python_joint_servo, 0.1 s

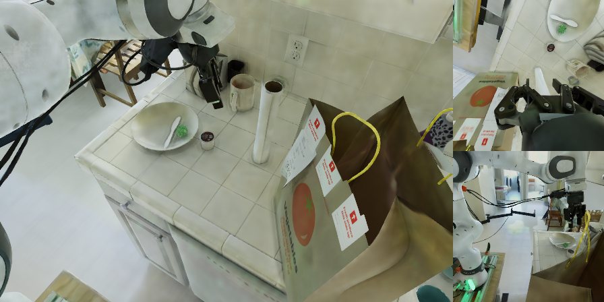R joints -11 -4 18 -106 -12 109 69, 574 16 288, 14 -22 -96, 85 53 0, 64. Camera 115 -264 762, 54 30 -78, 49 -87 0
arm.servo_j([-0.197, -0.067, 0.306, -1.846, -0.216, 1.896, 1.198])
arm.gripper.move(0.064)

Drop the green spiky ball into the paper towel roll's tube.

arm.servo_j([-0.172, -0.023, 0.341, -1.883, -0.283, 1.956, 1.321])
arm.gripper.move(0.063)
